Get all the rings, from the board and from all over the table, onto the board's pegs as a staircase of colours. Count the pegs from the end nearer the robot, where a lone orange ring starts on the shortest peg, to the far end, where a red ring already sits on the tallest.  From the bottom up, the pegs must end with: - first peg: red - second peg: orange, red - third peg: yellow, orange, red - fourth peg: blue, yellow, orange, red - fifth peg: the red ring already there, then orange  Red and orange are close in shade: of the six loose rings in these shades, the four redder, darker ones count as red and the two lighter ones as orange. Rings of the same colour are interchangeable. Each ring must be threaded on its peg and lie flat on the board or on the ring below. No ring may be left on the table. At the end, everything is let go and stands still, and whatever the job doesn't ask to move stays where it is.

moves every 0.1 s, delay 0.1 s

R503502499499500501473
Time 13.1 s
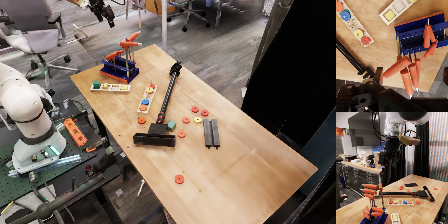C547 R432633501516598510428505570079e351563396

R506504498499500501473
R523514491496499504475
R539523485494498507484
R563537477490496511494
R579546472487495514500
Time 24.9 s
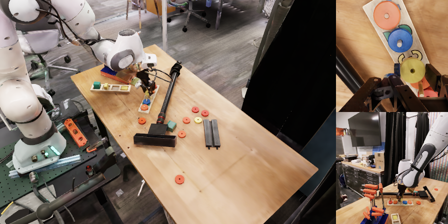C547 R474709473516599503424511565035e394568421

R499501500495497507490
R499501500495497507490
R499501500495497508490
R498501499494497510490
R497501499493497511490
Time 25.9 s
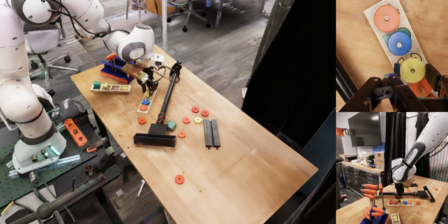C547 R473710473497599488423505564035e400572425

R499510499495497510490
R499508499497497508490
R499506499498498505490
R499505499499498504490
R498503499500498503490
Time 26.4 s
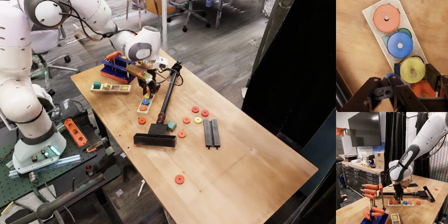C547 R473714473489598484423502563035e404575428

R498501499500498503490
R498500499500498503490
R498499499500498503490
R498499499500498503490
R498499499500498503490
R498499499500498503490
R498499499
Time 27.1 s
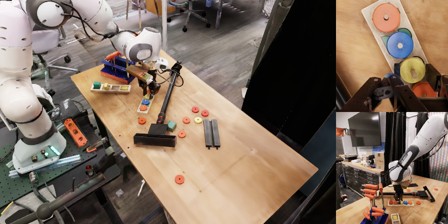C547 R473715473488598484422501563035e405576428

hold
hold
hold
R500499500500500500514
R500499500500500499509
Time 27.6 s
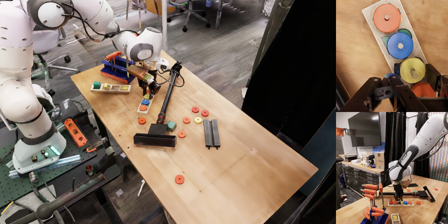C547 R473715473486598483422500562035e406576428

R500497500500500499509
R500494499
R500482499
R500471499
R501462503500500499508
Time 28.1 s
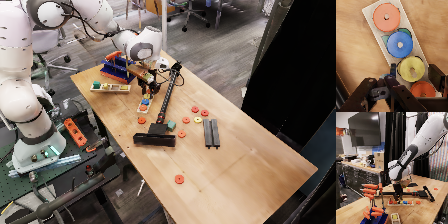C547 R473714473486598483422500562044e405575428

R501457506500500499508
R505468521501500499507
R509481533
R509494533
R508503528
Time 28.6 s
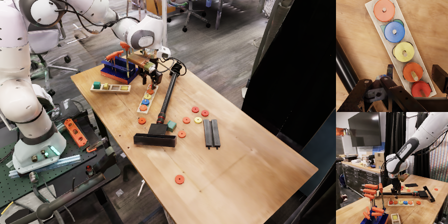C547 R475702479487598484421499561052e402573427

R506507518
R504507510
R503505505498503500500
R502502503498503499500
R501500503499503499500
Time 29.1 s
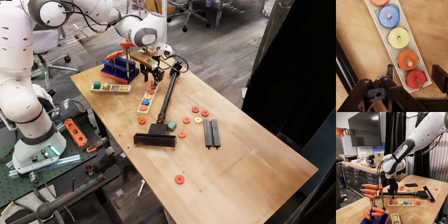C547 R477703484486598484420498560052e405576430

R501500502
hold
hold
hold
hold
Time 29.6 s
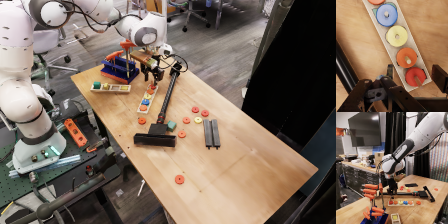C547 R477703485487598484422499562052e405576430

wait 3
R500502499
R499504498
R498514497
R498523497
R498531496
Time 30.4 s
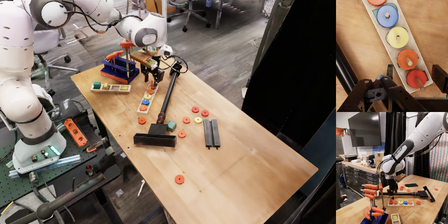C547 R477704484486598484422499562052e406577431

R498535496
R498529497
R499520497
R500510498
R501503499
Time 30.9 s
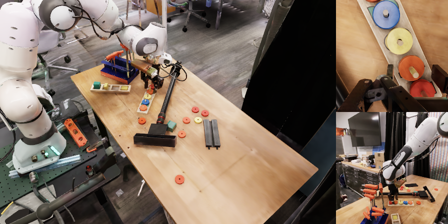C547 R476715483484597483422498563052e409580433

R501500499500499497495
R501500499500499497495
R501500499500499497493
R501500498
R501500497
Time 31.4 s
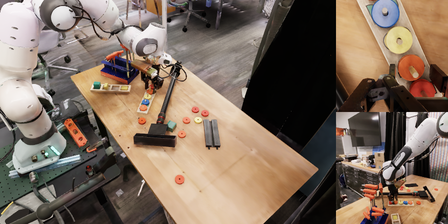C547 R476715484485598483422499562046e410580433

R500500496
R499499497500500499460
R498498498500500500460
R495495497500500500460
R492495496500500501465
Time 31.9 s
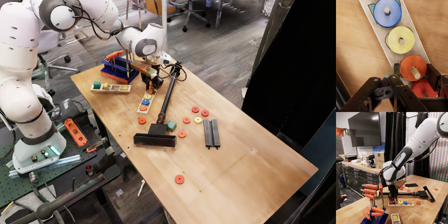C547 R476715483487598483422500562035e409580433

R493491497500500501465
R495487498500500501465
R496483500
R496482500
R496481499
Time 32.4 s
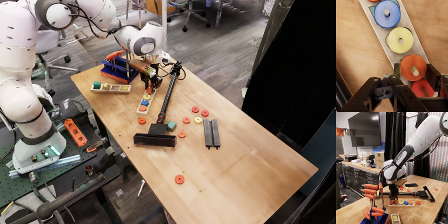C547 R475713483488598484422501562035e407578432

R495481499
R495481499
R495481500
R495481500
R495481500
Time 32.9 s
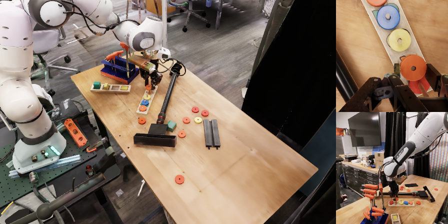C547 R476707482488598483422501562035e405576430

R495481501
R495480502
R497483506503502500490
R498485511507505496490
R499490519514512490490
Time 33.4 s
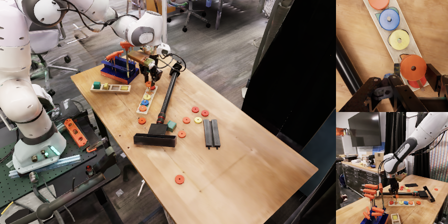C547 R476701482490598484422502563035e402574428

R499495526520517484490
R496501525521518484490
R494506522520517485490
R493507514514512491490
R495507509509507496490
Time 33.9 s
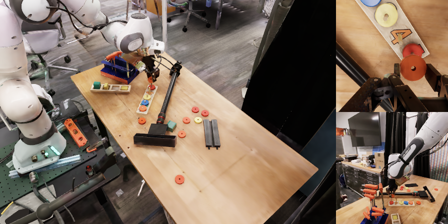C547 R478701491510599505435503576035e397570425

R498503505505504499490
R500500505503503500490
R500498504502502501490
R500498504
R500498504
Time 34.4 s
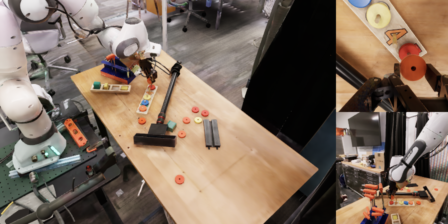C547 R477702491514599509438502578035e396570425

R500498504
R500499503
R500499503
R500499503
R500499502
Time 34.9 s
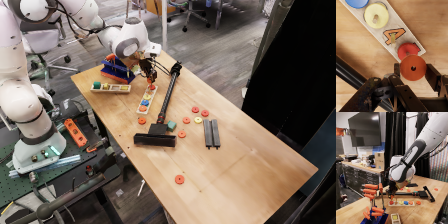C547 R477702492514599510439500579035e396570425

hold
hold
hold
hold
hold
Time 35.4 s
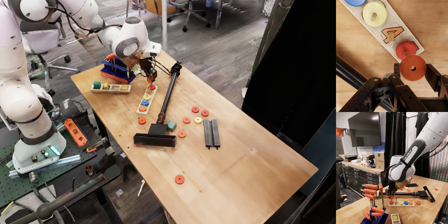C547 R477702493514598511439500579035e396570425

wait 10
R501502499
R501504499
R500505499
R500506499
R500506499
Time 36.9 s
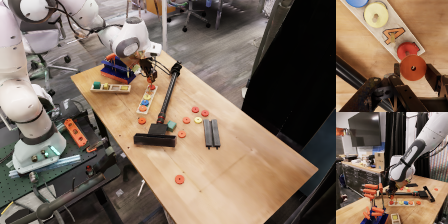C547 R477702492513599510439500579035e396570425

R500505499
R500504500
R500503500
R500503500
R500503501
R500503501
R500502501
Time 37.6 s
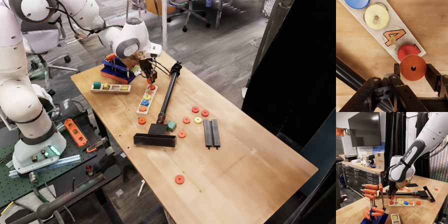C547 R477703492512599510439500579035e396570425

hold
hold
hold
hold
R500501500
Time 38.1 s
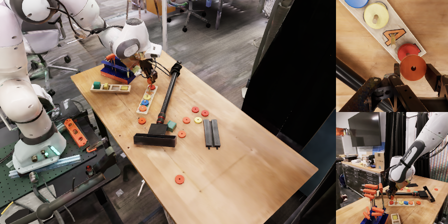C547 R477703492513599510439500579035e397570426

R500501501
R501501501
R502501502
R502501502
R503501502
R503502503
R503502503499500501490
R503502503498500503490
R503502503497500504490
R503502503496500505490
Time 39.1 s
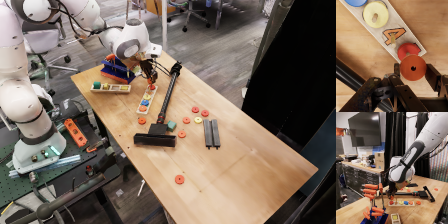C547 R478704492513599510439500579035e397571426

R503501502495500506490
R503501502495500506490
R502502502495500506490
R502502502494500507490
R502502502494500508490
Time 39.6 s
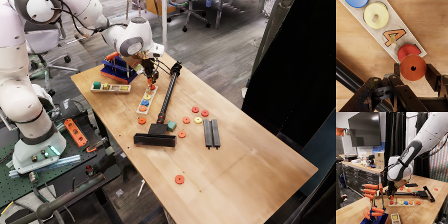C547 R478704492508599506439500579035e399572427

R502503502492500509490
R502503503491500510490
R502505503490500511490
R502506503490500512490
R502507504490500512490
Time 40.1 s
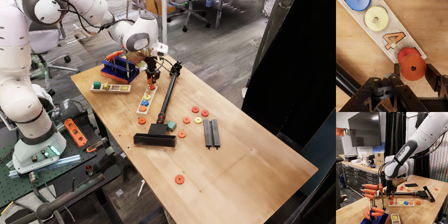C547 R478705492497600498438500579035e402574430

R503508504490500511490
R503509504492500509490
R504510504493500507490
R503509503494500506490
R503505502495500504490
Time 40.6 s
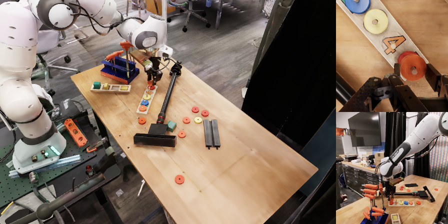C547 R477709493486599490438499579035e408579434

R503504502497500502490
R502504501497500501490
R501503500
R501504500
R502505500
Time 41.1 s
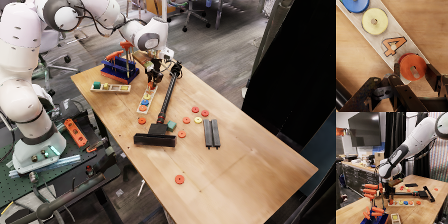C547 R478712493484598489438499579035e410582435

R503504501
R503503501
R504501501
R504500501
R504500501
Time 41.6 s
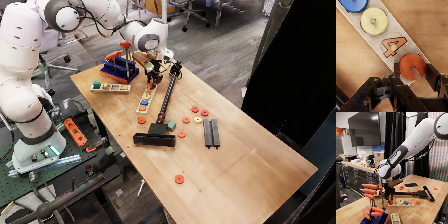C547 R477713493483598488438499579035e411583436

R504500501
R503500500
R503500499
R502500498
R501500498
R501500497
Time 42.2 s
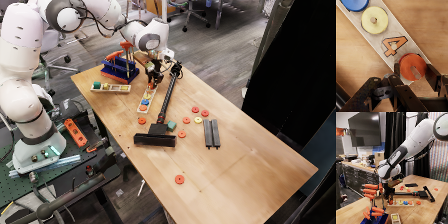C547 R478713494483598488438499578035e411583436

R501500497
R500500498
R500500498499501500514
R500500498500501500509
R500498499500500500509
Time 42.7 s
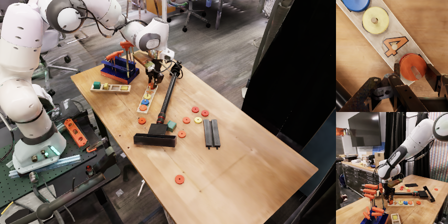C547 R478713493484598487438501579038e411583437

R499496499
R499486501
R498477501
R498464501
R497454500
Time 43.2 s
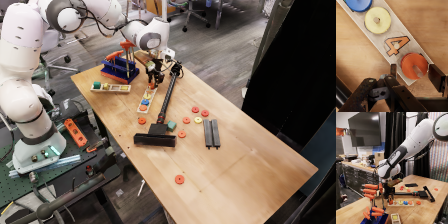C547 R479712493484598486438501579044e411583436

R495452495501499500508
R493455490501498500508
R488470473501493500506
R485484457501489501500
R479503438502484501500
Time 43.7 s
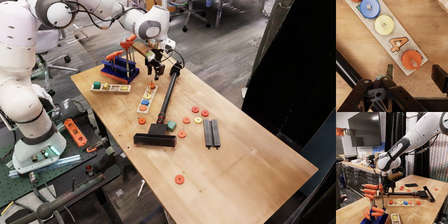C547 R479699491484598485437502578053e406578433

R476516427502481501500
R477523433503482500500
R478525442504484499500
R482517463504488499500
R486509479504492499500
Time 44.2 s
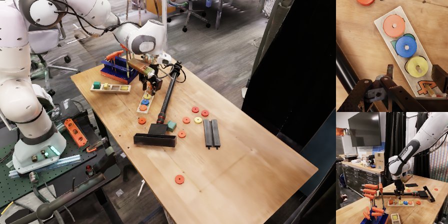C547 R474707468485597481425501566053e403573426

R491500491504494498500
R494496497504495498500
R496494498504496498500
R496494499504497498500
R496494499504497498500
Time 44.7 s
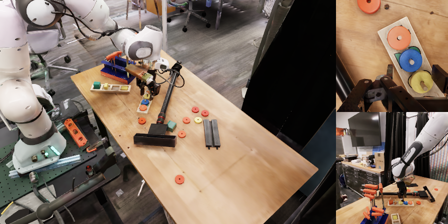C547 R472709465485597481422501563053e402572425

R496494498503497499500
R496494498503498499500
R497495499
R497498500
R498500501
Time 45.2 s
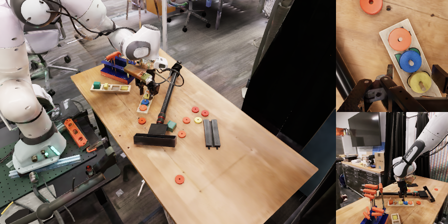C547 R472708464488598483421501561053e400571423

R499501502
R500502503
R501502503
R501502503
R501502502
R501502502
R501502502
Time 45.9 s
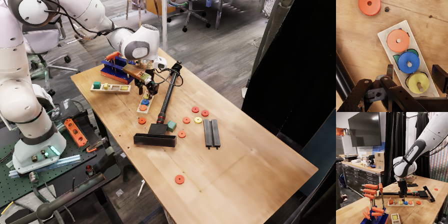C547 R471707464487598484421500561053e399571423

R502502501
R502502501
R502501501
R502501501
R502500501
hold
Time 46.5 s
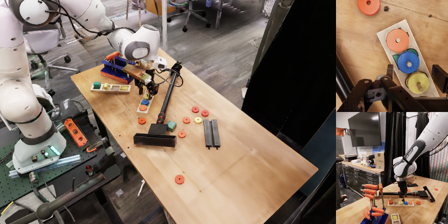C547 R471708464487598484421500561053e399571423

hold
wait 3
R499503498
R499505498
R499514497
R498521496
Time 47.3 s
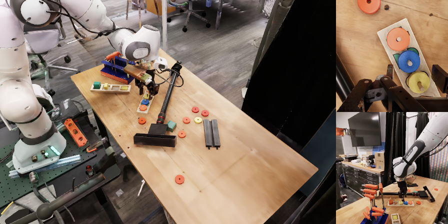C547 R471708465487598484421500561053e400571423

R499522496
R498519496
R498512497
R499505497
R499501497500500499495
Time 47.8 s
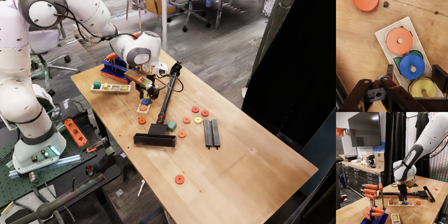C547 R471715464486598484421499561053e404573425

R499500497500500499495
R499499497500500499494
R499499497
R499499497
R499499497
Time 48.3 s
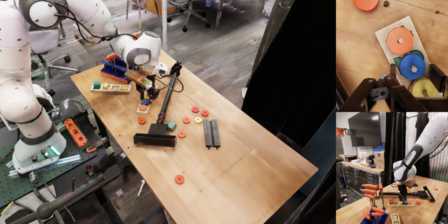C547 R471715464486598484421499561045e404574425

R498499498499500499460
R498498498499499499460
R496496498499499500460
R494494498499499500465
R494489499499499500465
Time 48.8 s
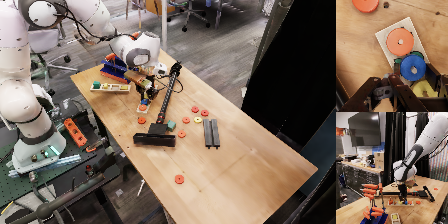C547 R471715464486598484421499562035e403573425

R495485499499499500465
R496481500
R495479499
R495479499
R494479499
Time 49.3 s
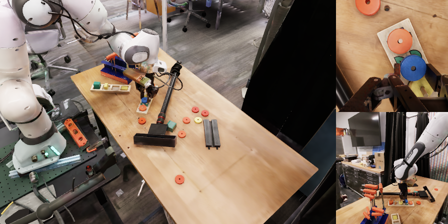C547 R471711463488598484421500562035e401571423

R494479500
R494479500
R494479501
R495479501
R497481507501500499490
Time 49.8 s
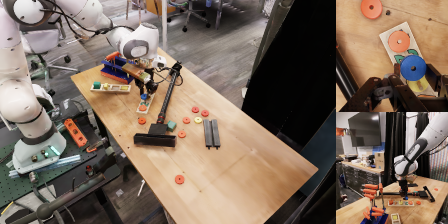C547 R471704463488598484421500561035e397569421

R499483514503500496490
R502489532509500488490
R505495549515500481490
R503505553516501479490
R500512549516502480490
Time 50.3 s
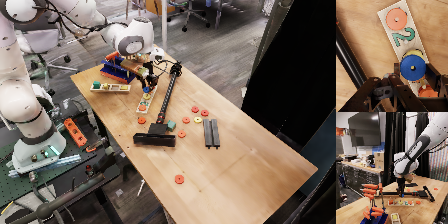C547 R474700472502600494420505560035e393567420

R499513532510502486490
R500513517505502492490
R502509508502502497490
R504506505
R504504504
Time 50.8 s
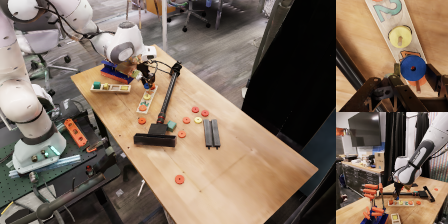C547 R474703482517598506421510561035e392567421

R504504504
R503504504
R503504503
R503503503
R503502503
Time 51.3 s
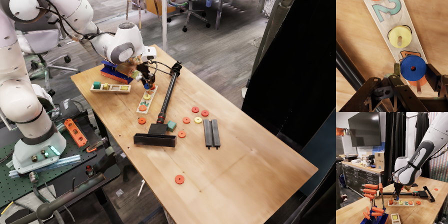C547 R474704482517598506422510562035e393568422

R503500503
R502500502
hold
hold
hold
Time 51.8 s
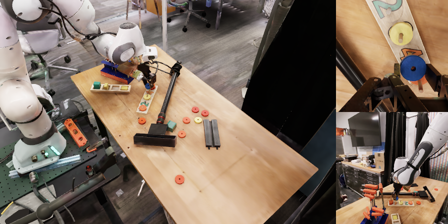C547 R475705483517598506422510562035e394568422

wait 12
R499500499
R499502499500501500490
R499503499
R499504499
R499504499
R499504499
R499503500
R499503500
R500502500
